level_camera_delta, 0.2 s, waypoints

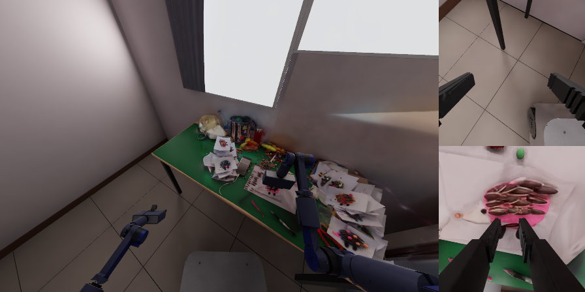R 310 715 362, 0 100 -1, 97 0 -24, 20. L -430 884 297, 1 83 56, 100 0 -1, 82. Base. Camera 746, -2 69 72, 100 2 0

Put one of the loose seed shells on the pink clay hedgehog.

R497502500500500500498 L500500500500500500500
